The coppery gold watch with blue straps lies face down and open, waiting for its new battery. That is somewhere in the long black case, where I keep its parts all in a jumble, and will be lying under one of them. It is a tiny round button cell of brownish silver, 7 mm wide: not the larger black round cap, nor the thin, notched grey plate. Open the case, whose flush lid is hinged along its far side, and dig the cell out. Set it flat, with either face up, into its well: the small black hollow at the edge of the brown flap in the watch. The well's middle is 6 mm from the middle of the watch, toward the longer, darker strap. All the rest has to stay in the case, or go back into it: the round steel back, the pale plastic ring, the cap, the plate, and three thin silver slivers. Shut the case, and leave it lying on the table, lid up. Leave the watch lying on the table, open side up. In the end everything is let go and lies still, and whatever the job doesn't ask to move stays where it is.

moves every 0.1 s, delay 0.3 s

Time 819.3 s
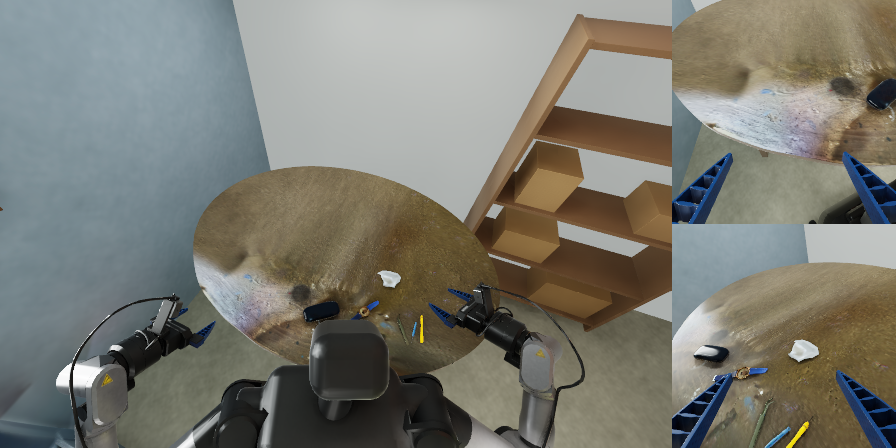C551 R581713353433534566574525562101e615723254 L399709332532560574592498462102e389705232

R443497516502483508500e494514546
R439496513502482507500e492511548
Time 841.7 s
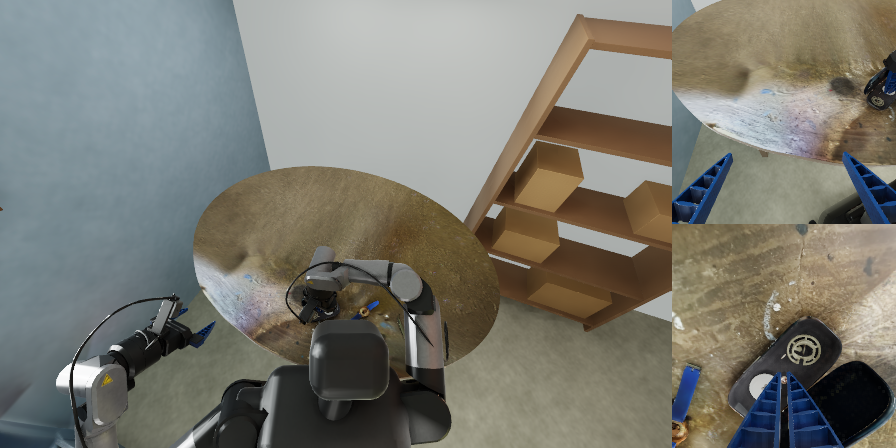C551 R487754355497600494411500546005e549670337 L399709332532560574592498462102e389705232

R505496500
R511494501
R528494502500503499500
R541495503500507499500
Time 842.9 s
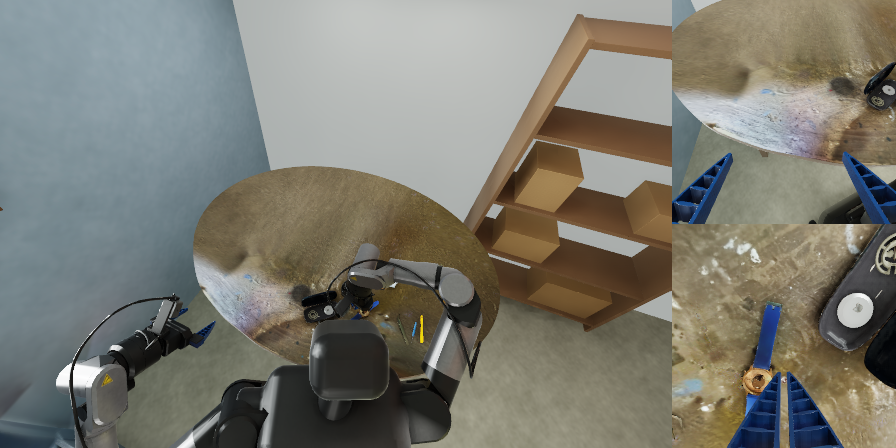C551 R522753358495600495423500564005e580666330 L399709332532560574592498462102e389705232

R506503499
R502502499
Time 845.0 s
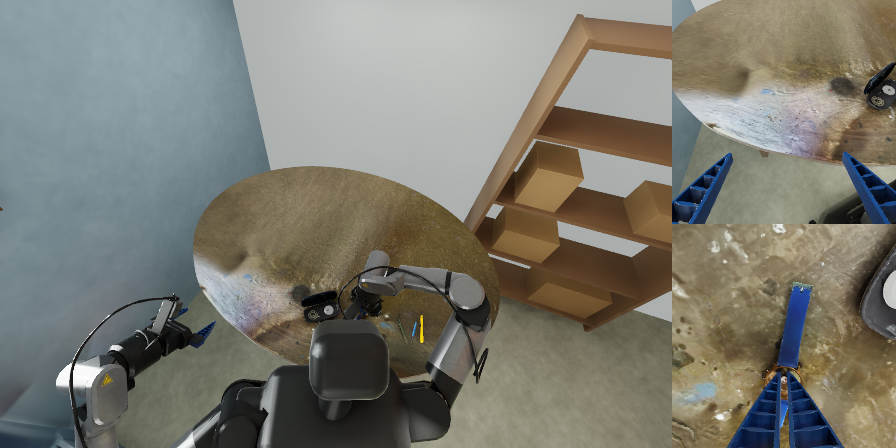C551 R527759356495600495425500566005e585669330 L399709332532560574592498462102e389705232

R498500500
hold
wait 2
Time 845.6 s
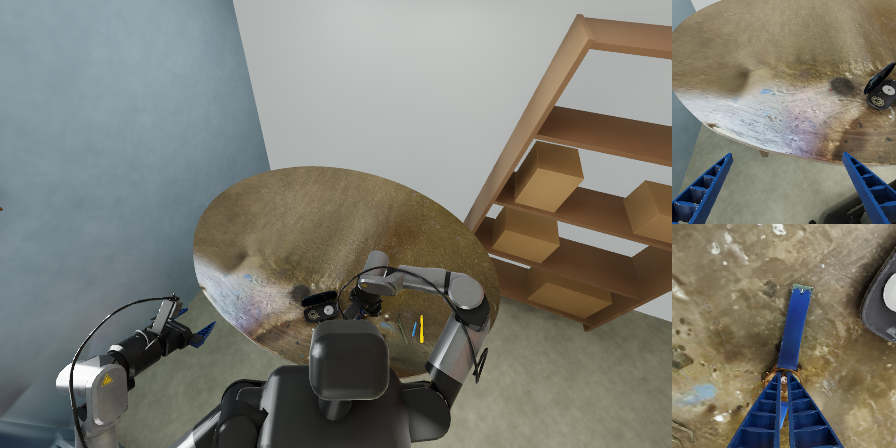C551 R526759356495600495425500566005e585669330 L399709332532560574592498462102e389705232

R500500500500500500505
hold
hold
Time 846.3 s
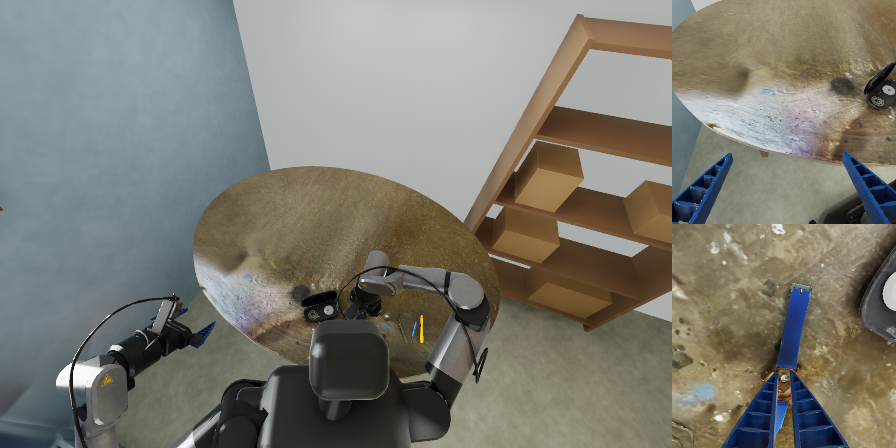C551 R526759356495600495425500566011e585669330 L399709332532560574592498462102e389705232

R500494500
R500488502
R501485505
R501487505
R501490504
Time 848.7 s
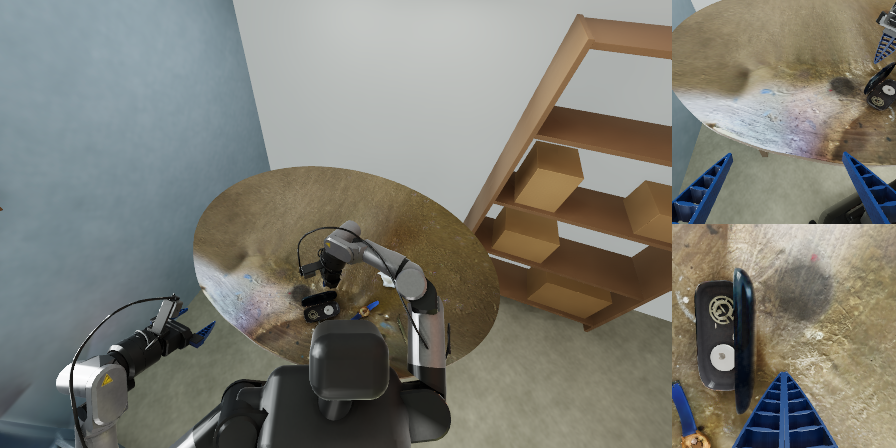C551 R485747375476597492469500595000e551673338 L399709332532560574592498462102e389705232

R507491478
R509493477
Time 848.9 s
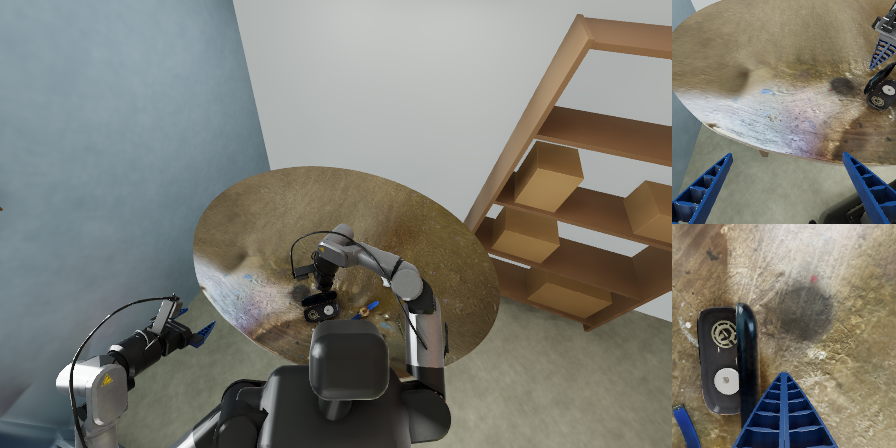C551 R483747372476597492470501595000e551672338 L399709332532560574592498462102e389705232

R509496475
R509504477
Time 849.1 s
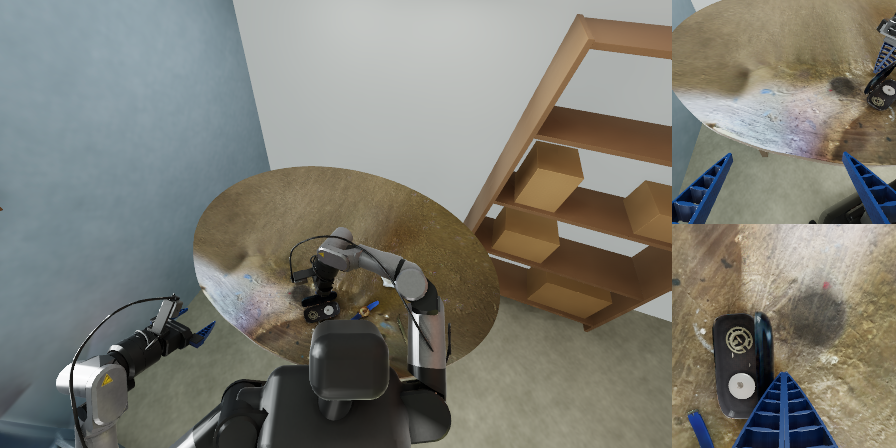C551 R484746367476597492470501595000e554669337 L399709332532560574592498462102e389705232

R509509481
R507514486e514510503
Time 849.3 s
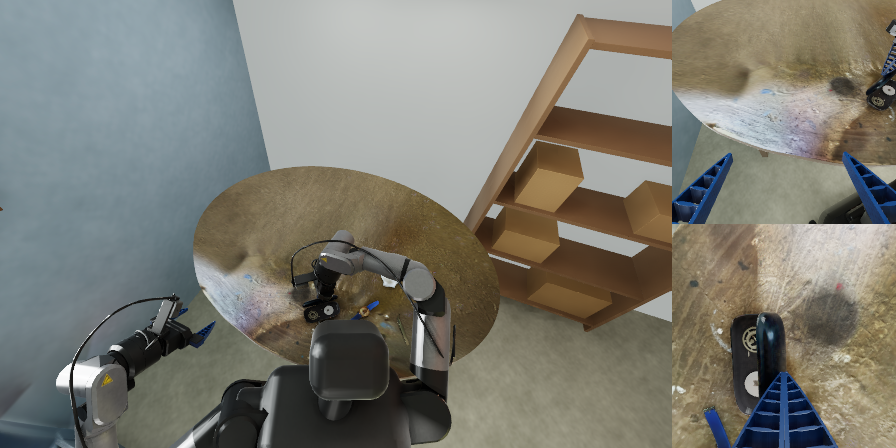C551 R486745361475597492470501595000e559666336 L399709332532560574592498462102e389705232

R505515490e512514505
R503514491
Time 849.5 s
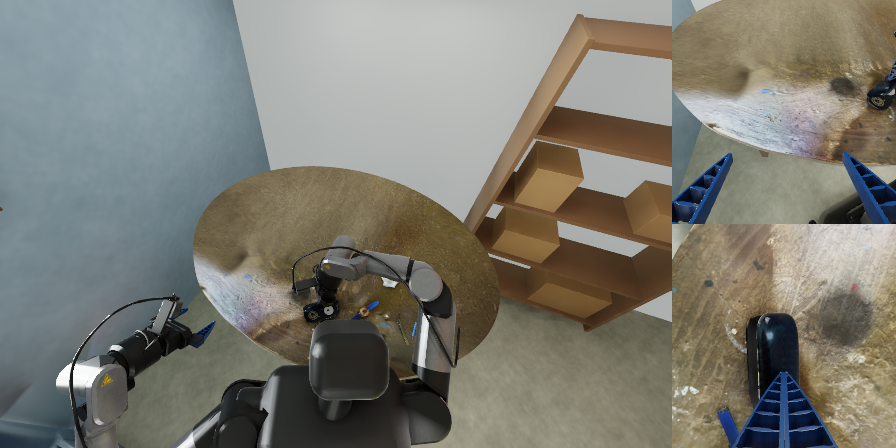C551 R487747357476597492470500595000e561667336 L399709332532560574592498462102e389705232

R502510496
R501507499
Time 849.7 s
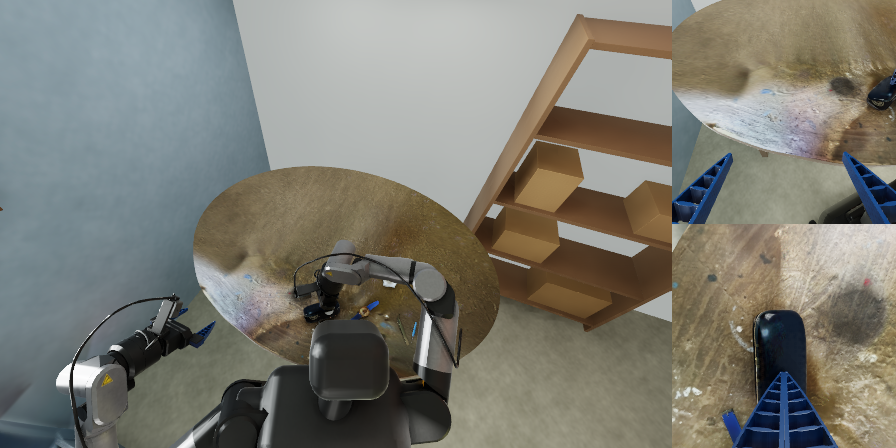C551 R488750355476597492470500595000e563669337 L399709332532560574592498462102e389705232

R501507500
R501505500
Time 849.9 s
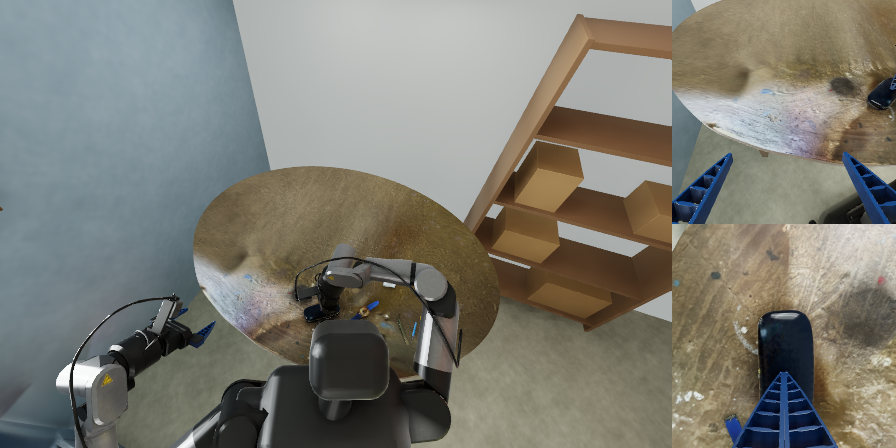C551 R488751355476597492469500595000e563670337 L399709332532560574592498462102e389705232

R501503499e503506502
R500502499e503505502
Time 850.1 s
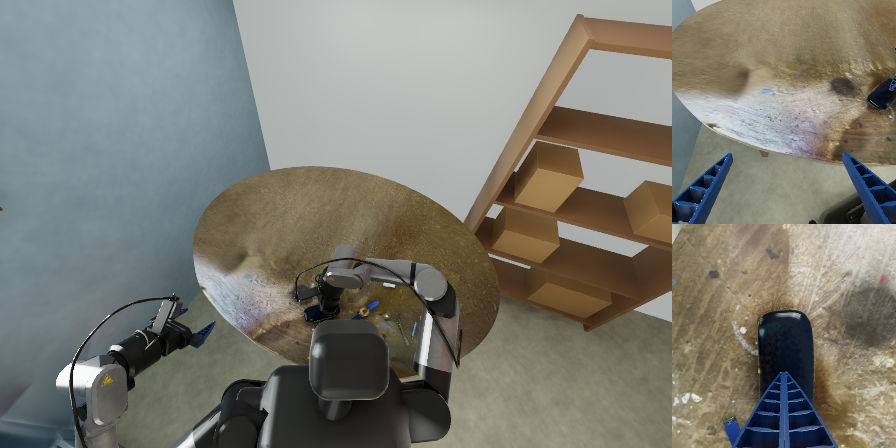C551 R488752355476597492470500595000e564670337 L399709332532560574592498462102e389705232

R500501498
hold
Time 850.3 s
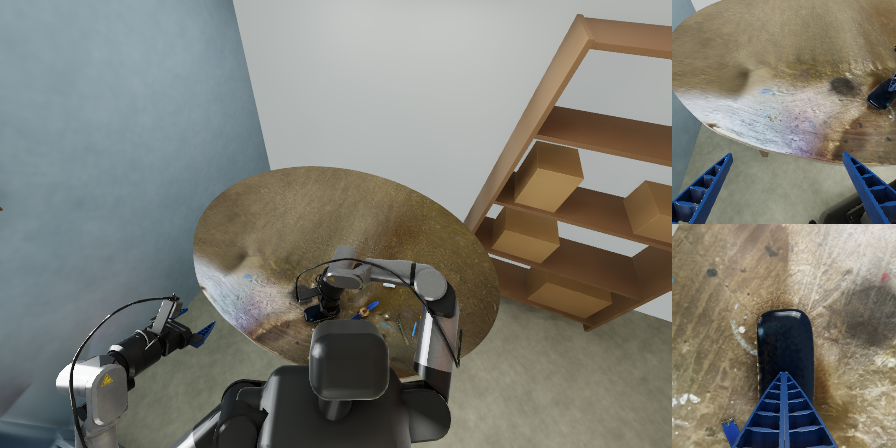C551 R488753355476597492470500595000e564671337 L399709332532560574592498462102e389705232

hold
R500494499
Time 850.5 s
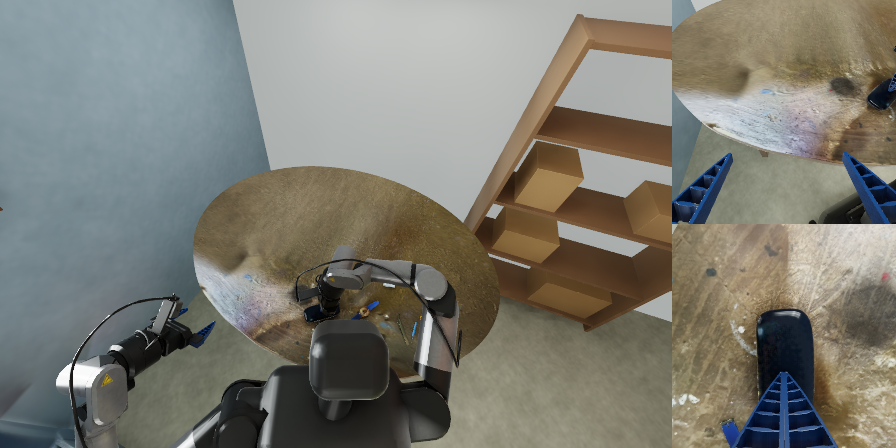C551 R488753355476597492470500595000e564672337 L399709332532560574592498462102e389705232

R500487499
R503472503501501501540
R508462506501501501540
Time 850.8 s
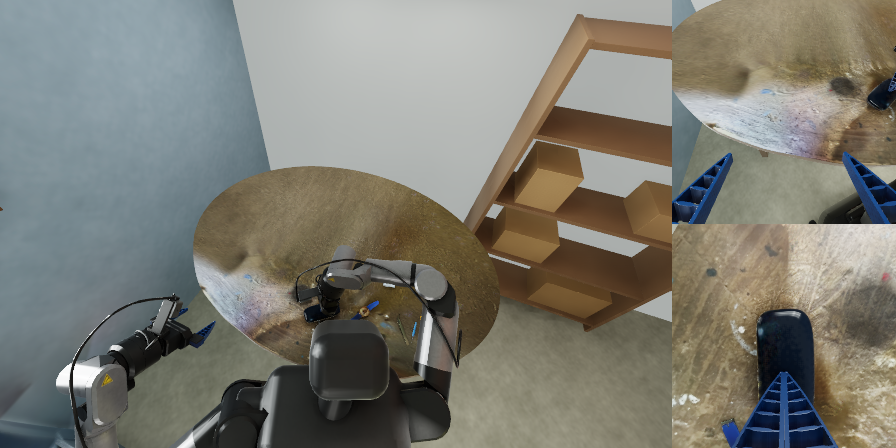C551 R488752355476597491470501595000e564671337 L399709332532560574592498462102e389705232

R512465509501500501540
R515471510501500501529
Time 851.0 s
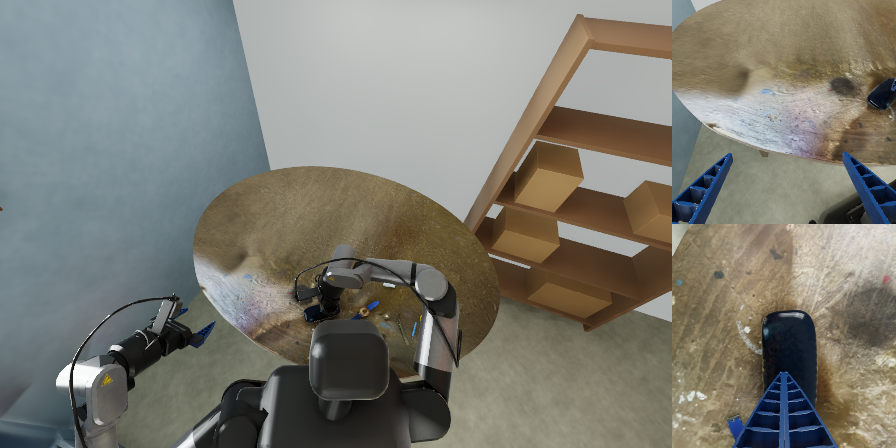C551 R489748354476597491470501595011e565669336 L399709332532560574592498462102e389705232

R513481508500501500517
R508487506500501500507
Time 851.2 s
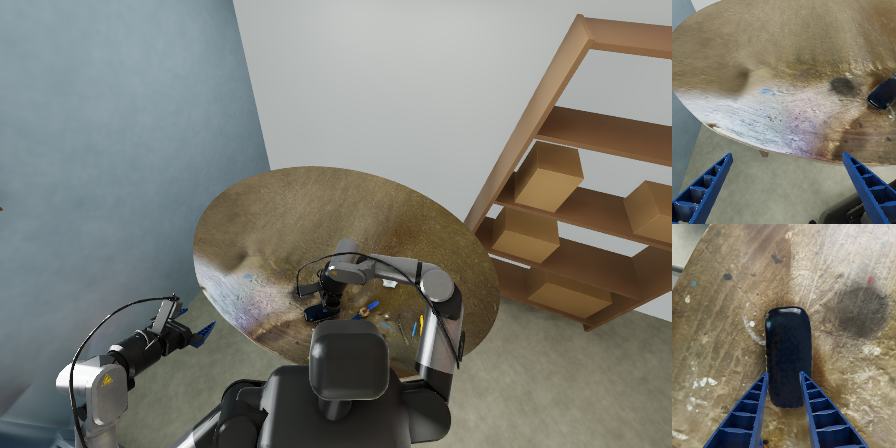C551 R492739356476597492469501595048e567666335 L399709332532560574592498462102e389705232

R503494503
R501497503
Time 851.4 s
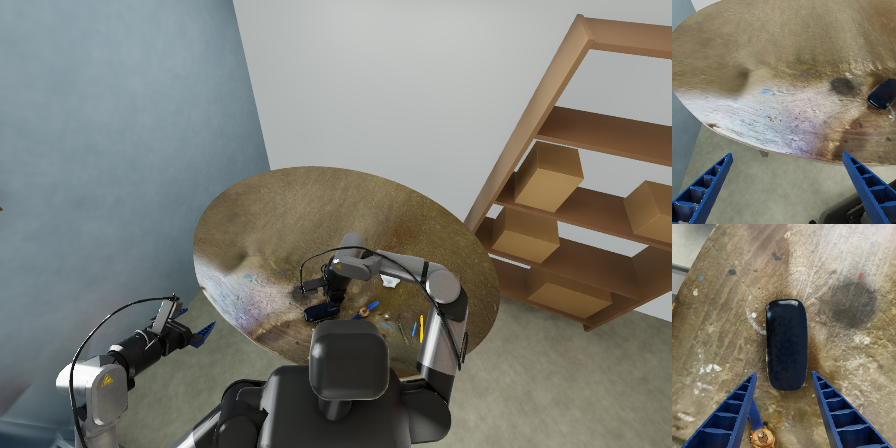C551 R494737357476597492470501595058e568666334 L399709332532560574592498462102e389705232

R500498501
R500498501
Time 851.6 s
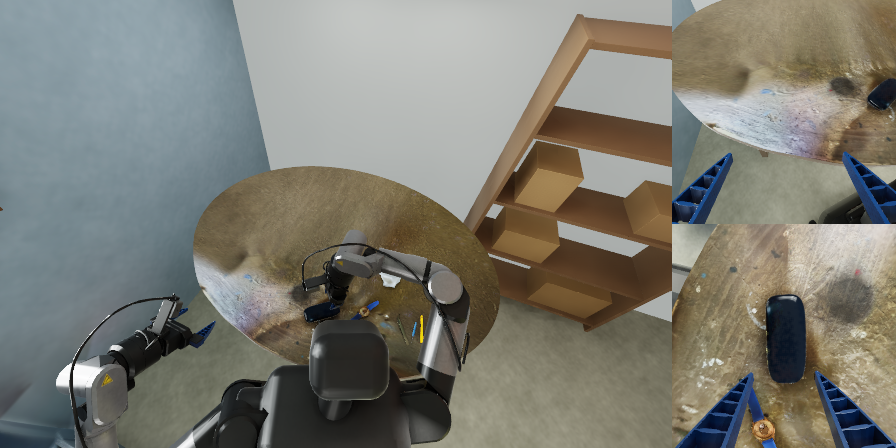C551 R495736357476597492470501595059e569665334 L399709332532560574592498462102e389705232

hold
hold
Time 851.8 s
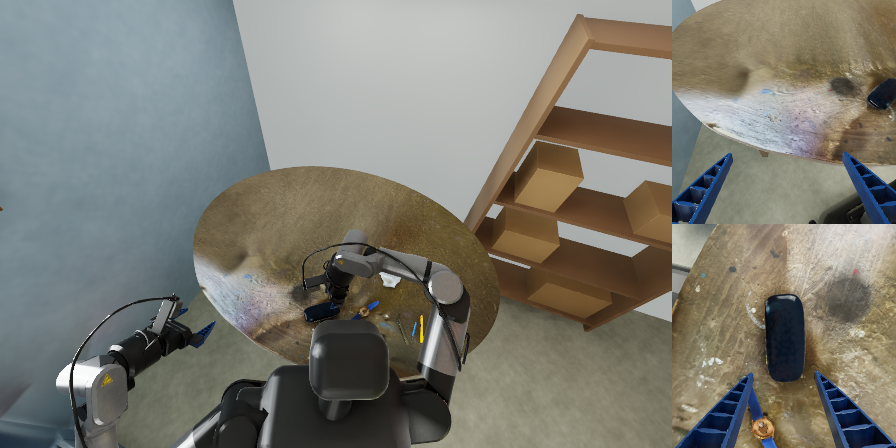C551 R495736357476597492470501595059e569665334 L399709332532560574592498462102e389705232

hold
hold
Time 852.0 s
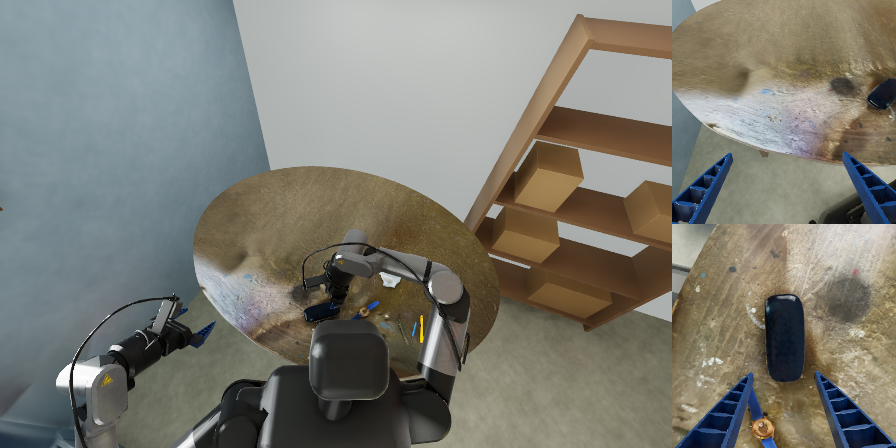C551 R495735358476597492470501595059e569665334 L399709332532560574592498462102e389705232

hold
hold
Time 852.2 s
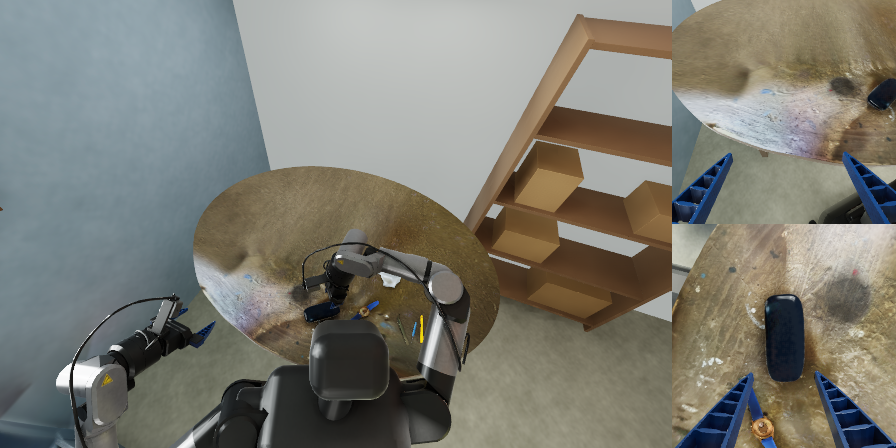C551 R495735358476597492470501595059e569665334 L399709332532560574592498462102e389705232

hold
hold
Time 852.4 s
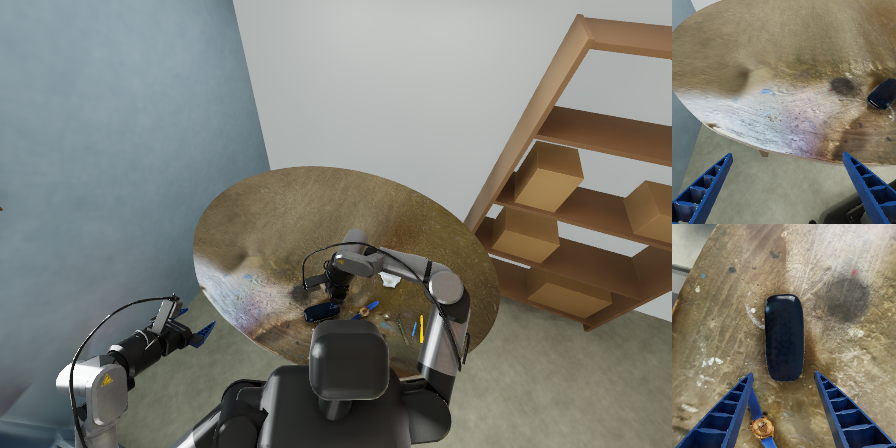C551 R495735358476597492470501595059e569665334 L399709332532560574592498462102e389705232

hold
hold
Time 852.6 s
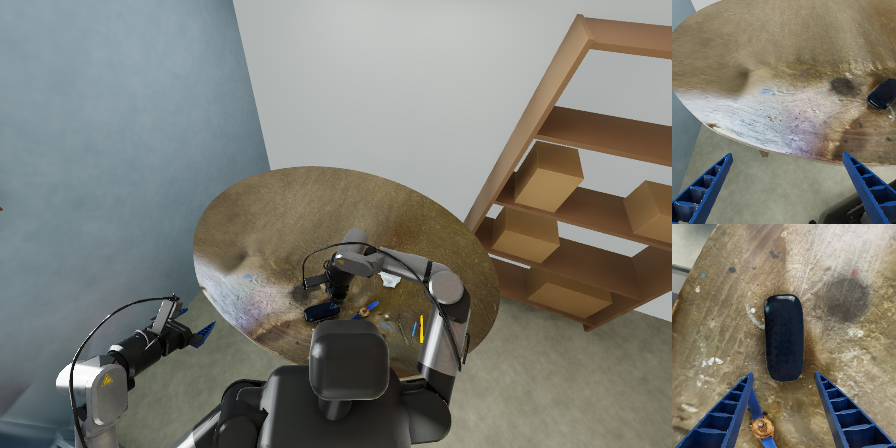C551 R495735358476597492470501595059e569665334 L399709332532560574592498462102e389705232

hold
hold
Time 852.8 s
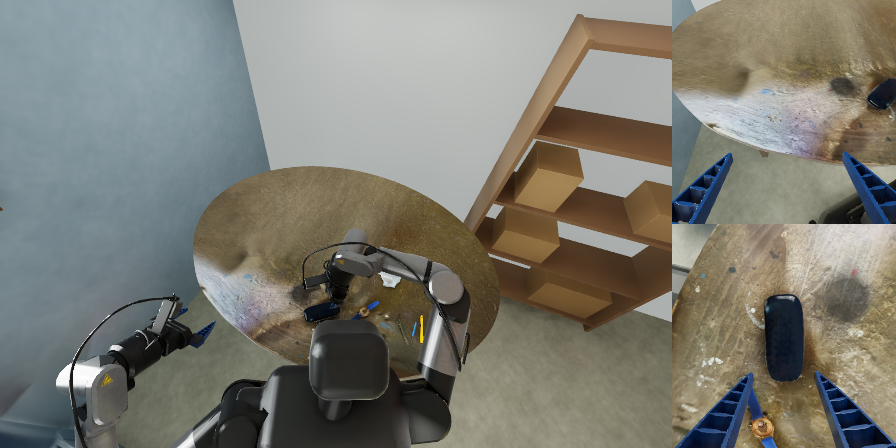C551 R495735358476597492470501595059e569665334 L399709332532560574592498462102e389705232

done
